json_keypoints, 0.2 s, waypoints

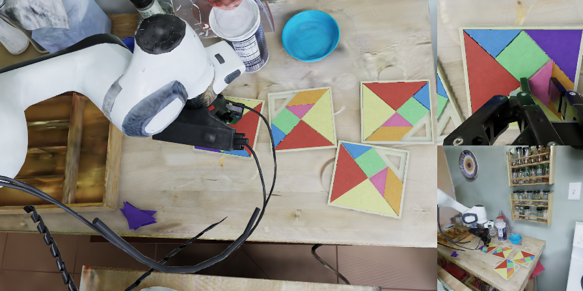R 451 12 20, 0 -1 -100, 16 99 -1, 28. Camera 144 -205 856, 28 24 -93, 7 -97 -23
{"arm": {"points": [451.0, 12.7, 140.0, 446.9, -11.8, 20.2, 454.5, 35.7, 19.9]}}

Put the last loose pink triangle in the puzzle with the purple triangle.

{"arm": {"points": [451.0, 12.7, 140.0, 445.8, -18.3, 20.2, 455.5, 42.3, 19.8]}}
